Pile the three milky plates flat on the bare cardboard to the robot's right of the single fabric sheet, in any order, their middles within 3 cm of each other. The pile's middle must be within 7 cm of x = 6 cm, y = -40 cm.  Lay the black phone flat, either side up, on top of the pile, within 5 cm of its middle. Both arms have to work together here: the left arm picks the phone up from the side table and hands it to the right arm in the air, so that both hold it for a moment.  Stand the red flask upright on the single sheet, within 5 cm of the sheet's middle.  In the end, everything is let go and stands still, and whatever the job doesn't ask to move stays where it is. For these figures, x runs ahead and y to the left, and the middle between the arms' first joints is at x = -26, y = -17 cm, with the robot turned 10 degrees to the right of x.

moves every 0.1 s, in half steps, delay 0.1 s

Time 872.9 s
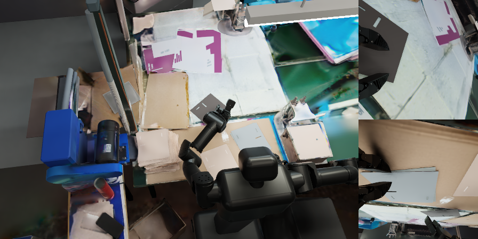C561 R634922422471561574478421557020e716843361 L575914499512564575590525464050e518873391

L487478478e472494496
L493490489e482492502
L494494500
hold
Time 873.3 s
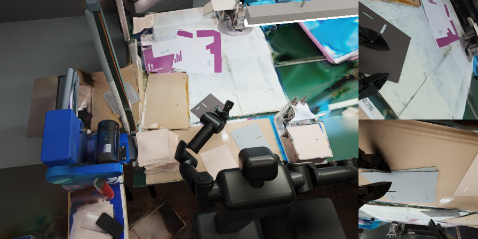C561 R634922422471561574478421557020e717843361 L573911496513564575590525464050e513873389

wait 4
R504498489 L488502504
R508496477 L477502511
R509486476 L445504523500494500500
R507476479 L423506532500490500500
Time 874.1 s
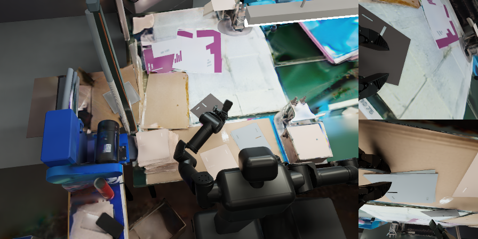C561 R635922419471561574478421557020e717842360 L570911497513564576590525464050e511872389

R494458500 L398510540502488501500
R479448518501498503500 L393508544502488501500
R457454542502496507500 L386510544502488501500
R445468557499496508500 L389508543502488501500
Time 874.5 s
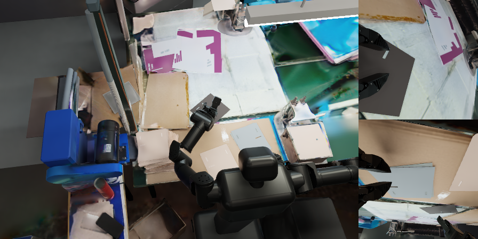C561 R632915419470562573478421558020e717840361 L550912505507563577592525471050e505869389

R423472578498496512505 L397512539500488500500
R409470595498494512505 L408510537500490500500
R398468606497490509506 L430518530502492501500
R397472609494488506500 L447530523502494501500
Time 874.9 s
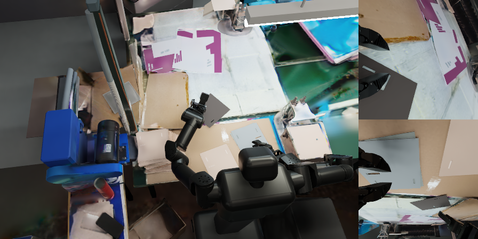C561 R616911434463563568480423561024e711851370 L531914513502563578594526477050e501866389

R395476609492486497500 L476540513
R394482604489482490500 L488540509
R393490597486474480500 L499532502
R396496599484470475500 L496528492
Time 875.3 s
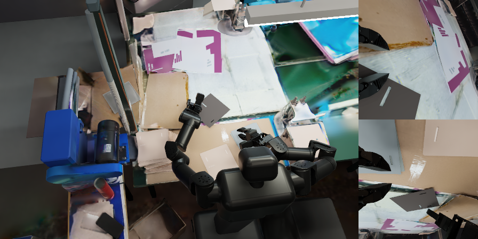C561 R594910452458572555468432566026e696860389 L526920516500562578594526479050e502866389

R400500594483470470500 L499520491
R407504592482470468500 L498522489
R422510576485474471500 L497520490
R437514569489480477500 L497520490
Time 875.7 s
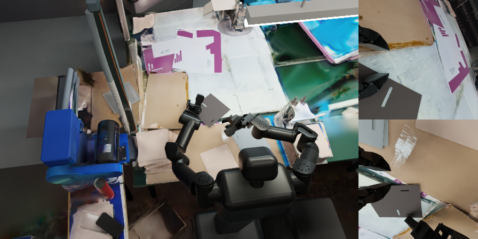C561 R574912468464587534440451563026e673857409 L526921516500561579594526480050e502867389

R455542548493490485500 L497520490
R469562538495498492500 L497520490
R487562519493500491500 L497520490
R494546511491500488500 L497520490
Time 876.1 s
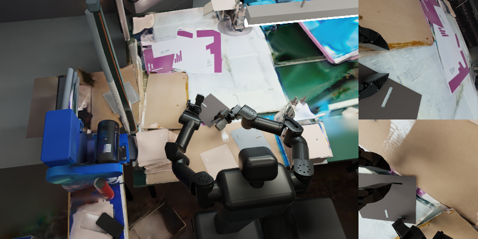C561 R565921477471592526431461561026e656854416 L526921516500561579594526480050e502867389

R498526506495500492500 L497520490
R499514504 L497520490
R502506501 L497520490
R503506499 L497520490
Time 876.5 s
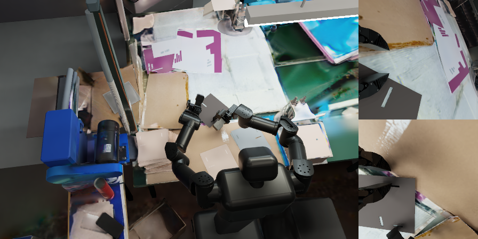C561 R564925478474594523430465562026e651855417 L526921516500561579594526480050e502867389

R503506497 L497520490
R503506497 L497520490
R503506497 L497520490
R503506497 L497520490
R503506497 L497520490
R501506498 L497520490
R501506498 L497520490
R503506497 L497520490
R503506497 L497520490
R503506497 L497520490
R503506497 L497520490
R497504501 L497520490
R492502504498502499500 L497520490
R489502507 L497520490
R485502507 L497520490
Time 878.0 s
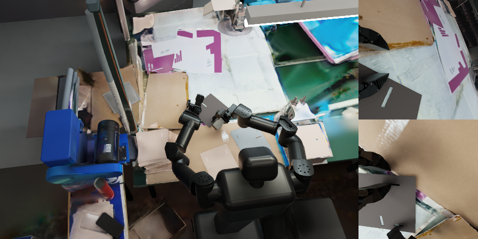C561 R563926479475594523430466563027e650855417 L526921516501561579594526480050e502867389

R487500506503500503500 L497520490
R490496503506500506500 L498520489
R493494502510500512500 L498520489
R496492501514500516500 L498520489
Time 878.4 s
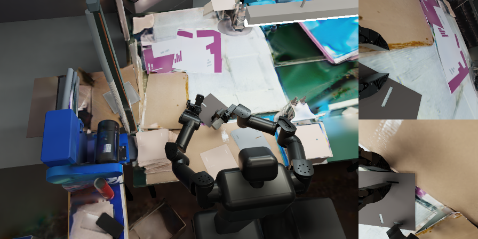C561 R562926480472592526432462562027e649855416 L526921516500560580594526480050e502867389

R496492499515500518500 L500520489
R494490498513498517500 L500520489
R494490500514498516500 L500520489
R494490500514500516500 L500520489
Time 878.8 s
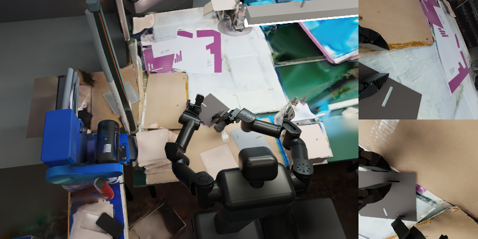C561 R562925481462586535436448558027e657859414 L526921516500561580594526480050e502867389

R494490500514500516500 L500520489
R492490499515500516500 L500520489
R491490501515500518500 L500520489
R491490501513498517500 L500520489
